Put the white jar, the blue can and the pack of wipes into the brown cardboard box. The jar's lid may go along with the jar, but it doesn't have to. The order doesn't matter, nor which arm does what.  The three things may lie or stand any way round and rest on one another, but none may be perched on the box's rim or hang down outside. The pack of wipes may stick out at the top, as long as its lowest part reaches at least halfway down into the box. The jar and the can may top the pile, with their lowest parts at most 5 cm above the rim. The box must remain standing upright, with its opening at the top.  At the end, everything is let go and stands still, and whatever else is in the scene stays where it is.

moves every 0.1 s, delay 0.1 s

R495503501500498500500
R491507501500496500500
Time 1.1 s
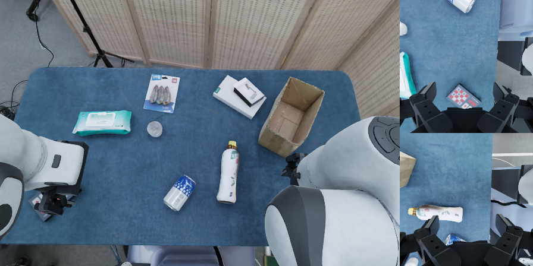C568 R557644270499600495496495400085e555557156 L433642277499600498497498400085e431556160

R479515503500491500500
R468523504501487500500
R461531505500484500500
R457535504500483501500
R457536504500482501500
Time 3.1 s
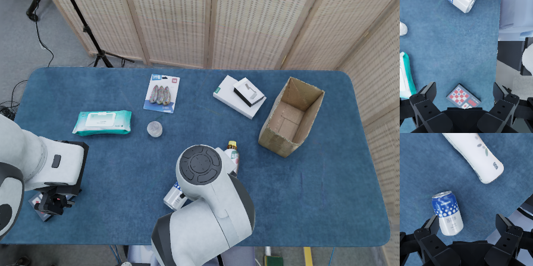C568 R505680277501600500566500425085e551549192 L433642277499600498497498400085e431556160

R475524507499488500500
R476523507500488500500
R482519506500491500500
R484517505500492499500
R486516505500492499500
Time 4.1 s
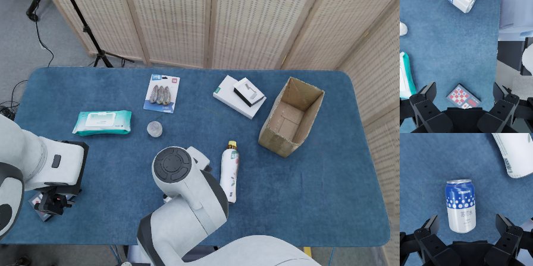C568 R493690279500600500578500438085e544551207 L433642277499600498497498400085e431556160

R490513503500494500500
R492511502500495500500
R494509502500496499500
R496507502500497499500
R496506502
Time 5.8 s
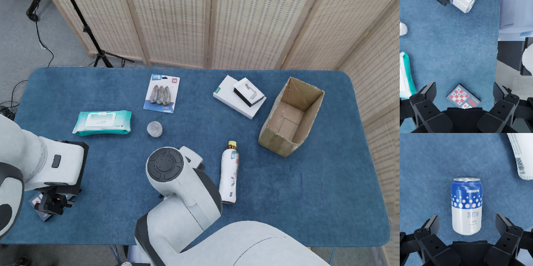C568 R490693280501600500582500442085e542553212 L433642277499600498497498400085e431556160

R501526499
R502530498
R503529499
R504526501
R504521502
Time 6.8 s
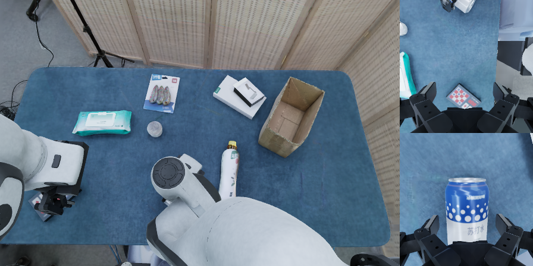C568 R490708279501600500582500442085e538558224 L433642277499600498497498400085e431556160

R502511503
R502509503
R502506503
R502503503
R502502504
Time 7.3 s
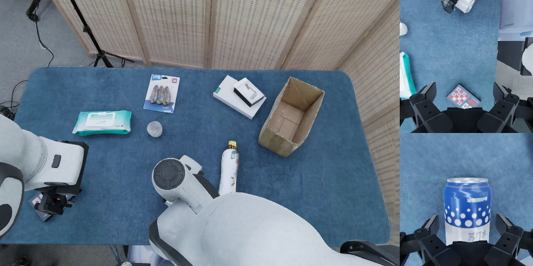C568 R490711279501600500582500442085e537559226 L433642277499600498497498400085e431556160

R502501503
R502501503
hold
R500501500500501500460
R500500500500501500460
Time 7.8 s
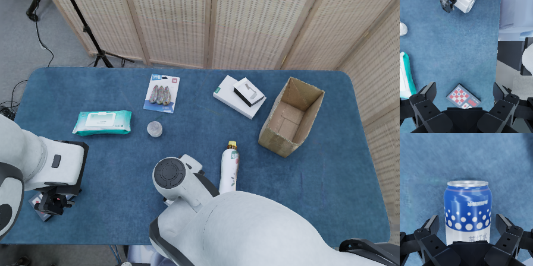C568 R490711280501600500581500442083e537560227 L433642277499600498497498400085e431556160

R500500500500500500460
R500500500500500500460
R500500500500500500460
R500500500500500500460
R500500500500500500460
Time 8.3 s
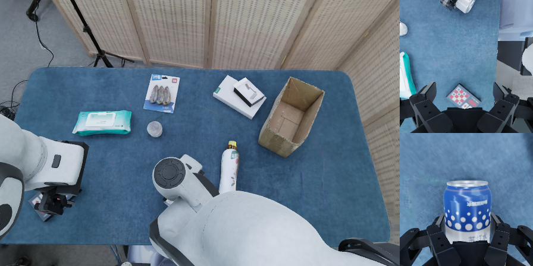C568 R490711280501600500581500442061e537560227 L433642277499600498497498400085e431556160

R500500500500500500460
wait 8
R501490500500498500490
R501480500500496500490
R507457504500491500490
R513434508500486500490
R525418515499483500490
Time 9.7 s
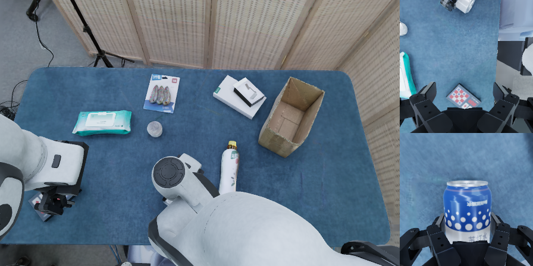C568 R490709281501600500584500445061e538558225 L433642277499600498497498400085e431556160

R524430511500487500490
R530431511500486500490
R534439510499485500490
R540443513498483500490
R541448516498482500490
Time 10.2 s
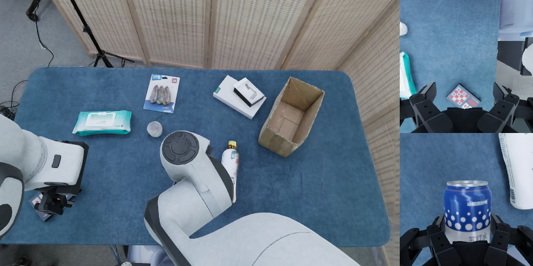C568 R499687289501600502592500460061e545552210 L433642277499600498497498400085e431556160

R540453517498481501490
R537460516498481501490
R535464515497481502490
R534467515497480502490
R535469516497480502490
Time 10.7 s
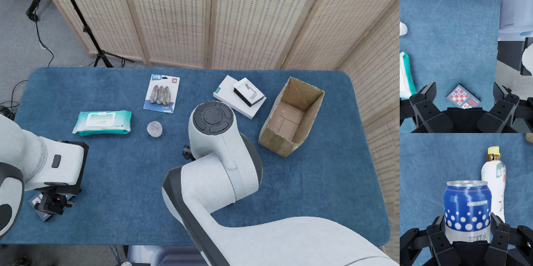C568 R514675299502600503598498481061e550550204 L433642277499600498497498400085e431556160

R535470517497480502490
R535471518497481502490
R535473518498480502490
R535475519498480502490
R535478520497480502490
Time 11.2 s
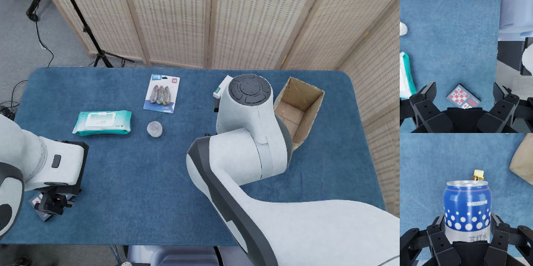C568 R528668308502600503600498504061e552550204 L433642277499600498497498400085e431556160

R536480521497480501490
R536483523497480501490
R536485525497479501490
R536487526497479501490
R536488526497479501490
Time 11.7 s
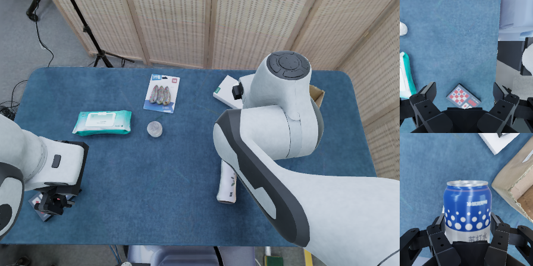C568 R543664317501600503597498526061e554550208 L433642277499600498497498400085e431556160

R536489526497479501490
R536490526497479501490
R536491527497479501490
R536492527497479502490
R536493527497479502490
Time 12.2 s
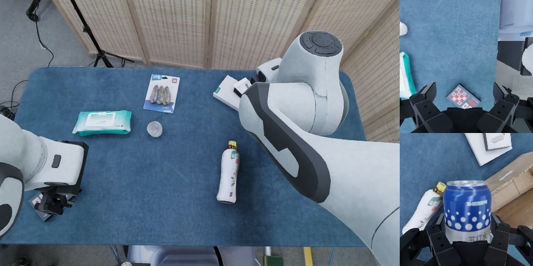C568 R558663327502600502588497547061e556553216 L433642277499600498497498400085e431556160

R536494528497479502490
R534496528498480502490
R533497528498480503490
R533498528497479503490
R533499528497479504490
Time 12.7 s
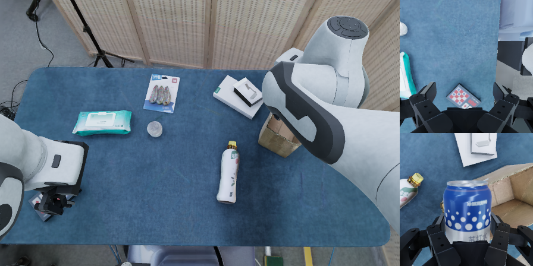C568 R574665337503600502575496566061e559557226 L433642277499600498497498400085e431556160

R521497521498485504490
R517498520498486504490
R513497518498487505490
R512496517498487505490
R508494512498490505490
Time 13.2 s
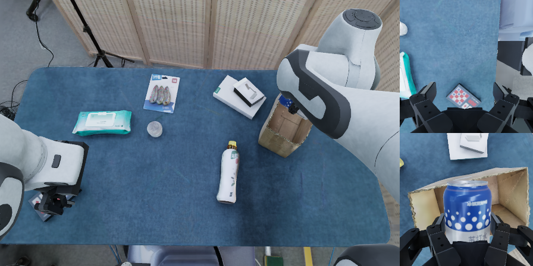C568 R585668345504600501563496578061e562561234 L433642277499600498497498400085e431556160

R506494511499491505490
R504494509499491506490
R503493508499492506490
R502493508499493506490
R501493507499493506490
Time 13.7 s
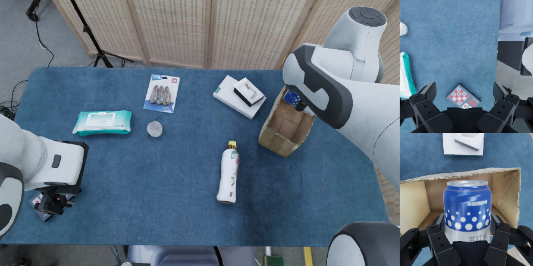C568 R590670349505600501556496583061e564564238 L433642277499600498497498400085e431556160

R500492507499493506490
R499492506499493506490
R499492506499494506490
R496491505499495506490
R494490503499496506490
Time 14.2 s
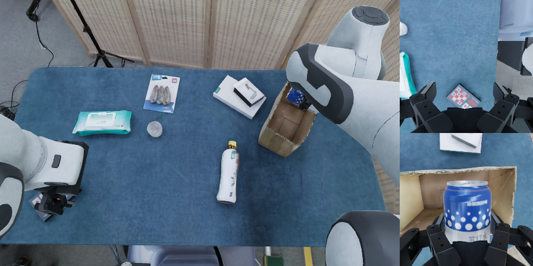C568 R593672351505600501551497586061e565566241 L433642277499600498497498400085e431556160

R492489502499497506490
R492488501499497506490
R492488500499497506490
R492488500499497506490
R493489500500498505490
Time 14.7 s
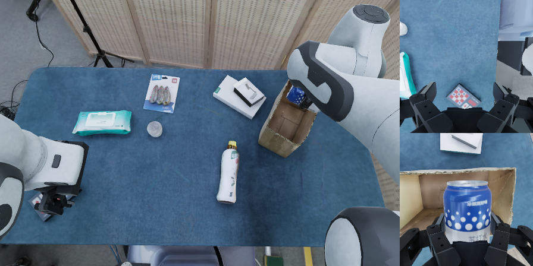C568 R593671351503600500550498586061e565567242 L433642277499600498497498400085e431556160

R496492500500498504490
R498495498
R499497497
R499499497
R499499497
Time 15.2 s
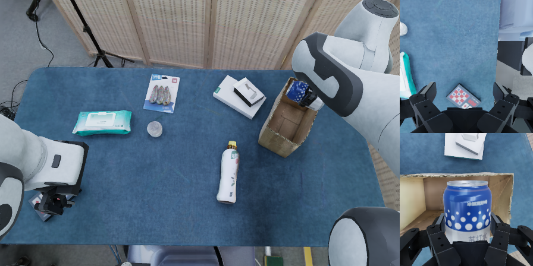C568 R592669352499600500548500588061e566567241 L433642277499600498497498400085e431556160

R499499498
R499499498
R499499497
R499499497
R499500497
R500500497
R500501498
hold
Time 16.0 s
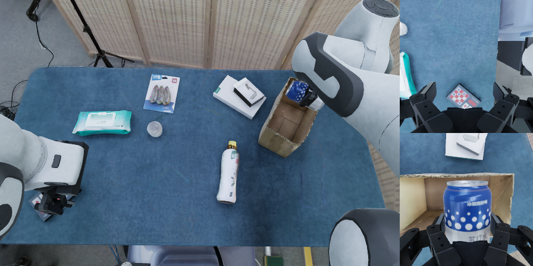C568 R592669351499600500548501588061e566567241 L433642277499600498497498400085e431556160

hold
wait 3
R500506501
R500511501
R500517502
R501520503
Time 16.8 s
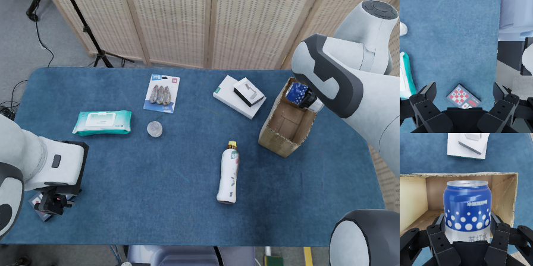C568 R591670350499600499548502588061e566567241 L433642277499600498497498400085e431556160

R501524506
R502527507502501499490
R501535509
R501542509
R501548510
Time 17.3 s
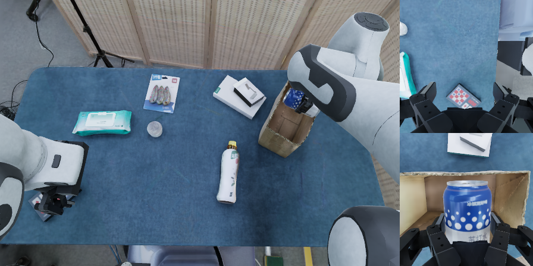C568 R591677349499600499548501588061e566568242 L433642277499600498497498400085e431556160

R500552510
R500554510
R501552510
R501540510
R502535510
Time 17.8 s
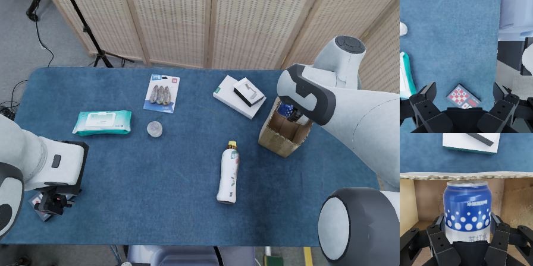C568 R591693349499600499548502588061e567573248 L433642277499600498497498400085e431556160

R501530511
R501528511
R501525511
R501523511
R501521511
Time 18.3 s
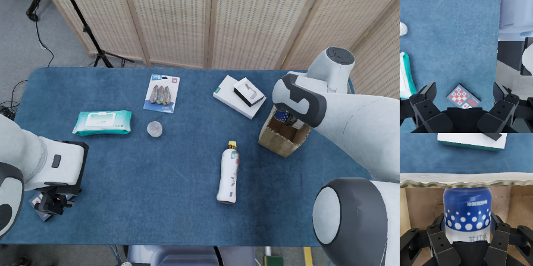C568 R591702349499600499548501588061e568577251 L433642277499600498497498400085e431556160

R502519511
R502519511
R502518511
R502519511
R501516511
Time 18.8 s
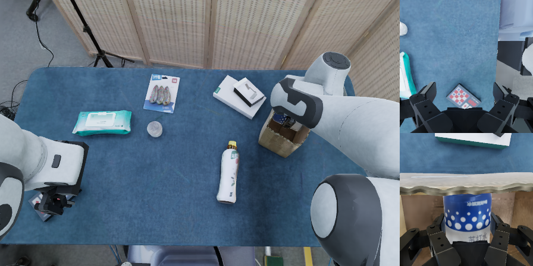C568 R591706349499600499548501588061e568579253 L433642277499600498497498400085e431556160

R501514511
R501511512
R502509512
R502508512
R502508512502502500514
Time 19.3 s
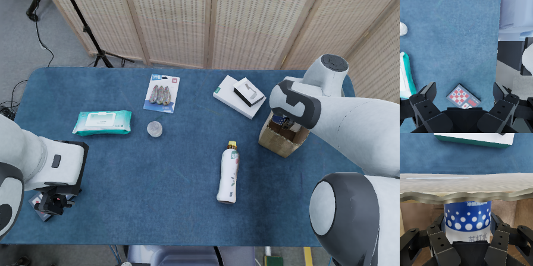C568 R591708349499600499548501588061e569580254 L433642277499600498497498400085e431556160

R502508510501501500513
R502507508501501500513
R501505504500501500508
R500505501
R499504498
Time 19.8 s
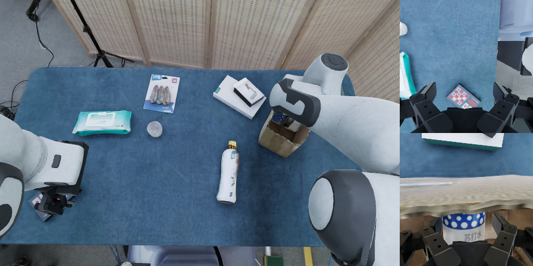C568 R591709352499600501549500587074e569582255 L433642277499600498497498400085e431556160

R500503498
R500501498
hold
hold
hold
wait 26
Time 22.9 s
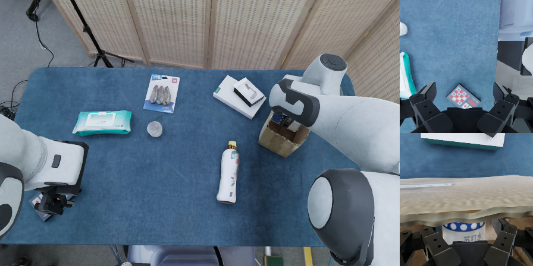C568 R591710352499600500549500587074e569582255 L433642277499600498497498400085e431556160

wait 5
R500488500
R500477500
R500453500
R500434500
R499421499
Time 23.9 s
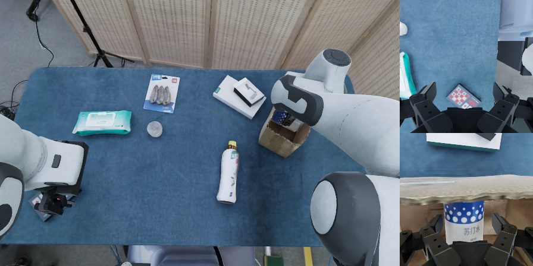C568 R591703352499600500549501587074e569579253 L433642277499600498497498400085e431556160

R499416499
R487424497
R476434497
R463456498
R454474498
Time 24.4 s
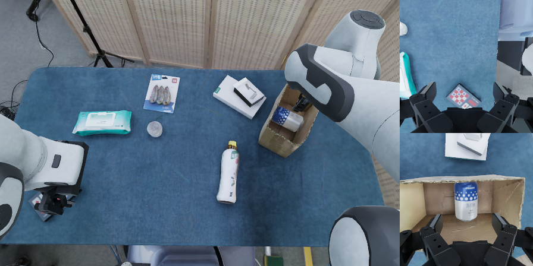C568 R588673351500600500550500587074e566567242 L433642277499600498497498400085e431556160

R449492497500502500500
R448502496500505500500
R449507495500509500510
R451508496500511500510
R452508498501512500508
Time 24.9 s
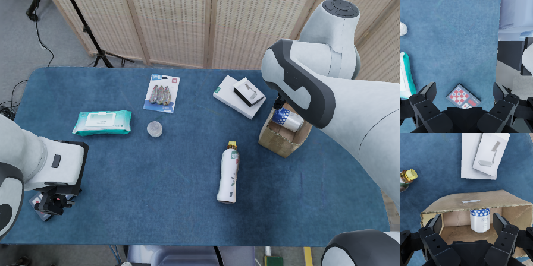C568 R570668349500600499555501584080e561564238 L433642277499600498497498400085e431556160

R452509499502512500500
R452511500503512500500
R452512501503512500500
R452514501503512500500
R452514502503512500500
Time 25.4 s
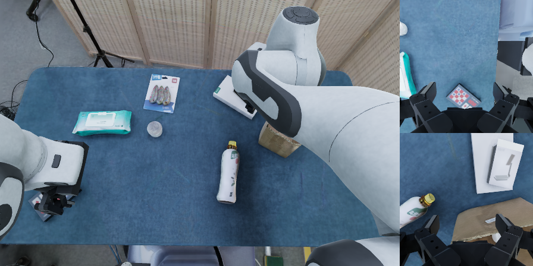C568 R552672347500600497567502574084e556563237 L433642277499600498497498400085e431556160

R452515502503513500500
R452517503504513500500
R452519504504513500500
R452520505503512500500
R452522506503512501500
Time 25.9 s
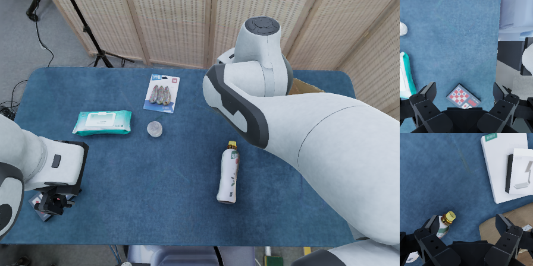C568 R535675344501600498579501562084e551563237 L433642277499600498497498400085e431556160

R451523508503512501500
R451524508503513501500
R450524508503513501500
R450523509503513501500
R449523510503513501500
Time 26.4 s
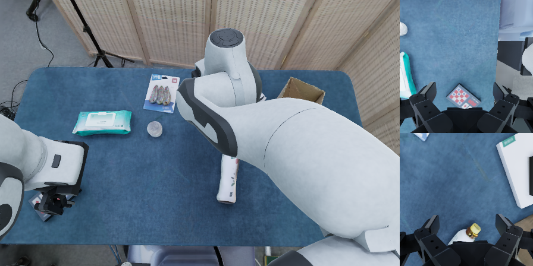C568 R518681341501600498588500548084e546565239 L433642277499600498497498400085e431556160

R448522512503513501500
R448522513503512501500
R447522513502512501500
R447522513502513501500
R446522513502513502500
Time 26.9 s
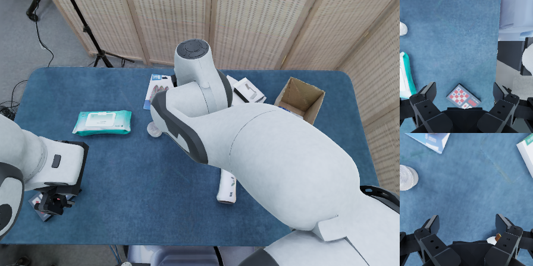C568 R501686339502600498594499533084e539569242 L433642277499600498497498400085e431556160

R445522513503513502500
R445522513503513502500
R444521513503513501500
R447519513502512501500
R452517513502510501500
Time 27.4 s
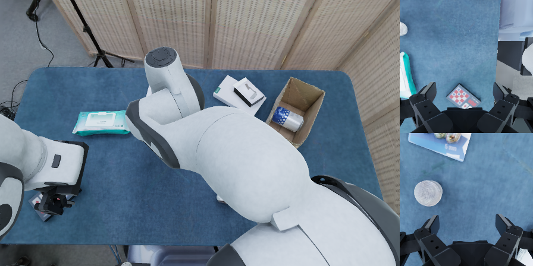C568 R484691338501600499599499517084e532574244 L433642277499600498497498400085e431556160

R459515513502509501500
R472513513501506501500
R477511513501505501500
R480510512501505500500
R480509511500504500500
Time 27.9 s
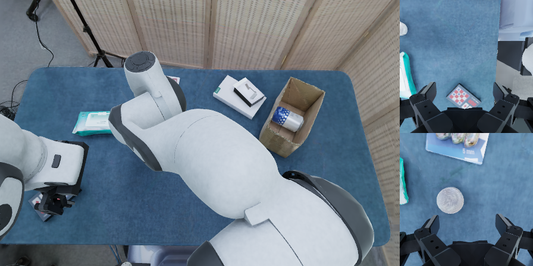C568 R472694338501600500600499507084e527578246 L433642277499600498497498400085e431556160

R480508509500503500500
R480508509500503500500
R481509508500503500500
R482509508500503500500
R482509508
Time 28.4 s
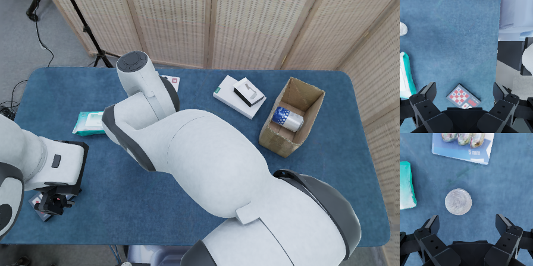C568 R468694338500600500600500503084e525579247 L433642277499600498497498400085e431556160

R485509509
R488509509
R491508509
R492508509
R493508508
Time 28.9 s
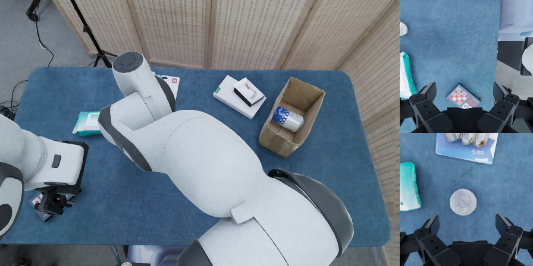C568 R466694338501600500600499502084e524581247 L433642277499600498497498400085e431556160

R492508508
R492507507
R493505506
R496502504
R498499502
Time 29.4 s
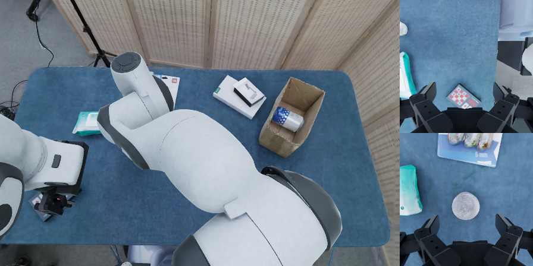C568 R464696340501600500600499502084e523583248 L433642277499600498497498400085e431556160

R500497500
R501497499
R501498498
R501499497
R501499497
R501499497
R501499497
R501499497
R501499497
R501499497
R501499497
R501499497
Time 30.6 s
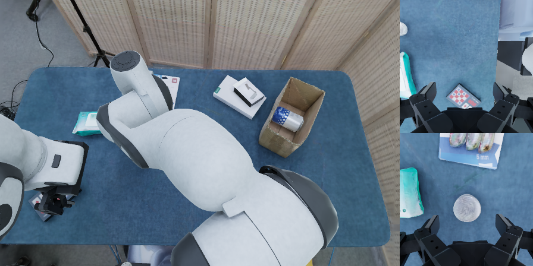C568 R464696341501600500600499501084e522584249 L433642277499600498497498400085e431556160

R501498498
R501498499
R500498499
hold
hold
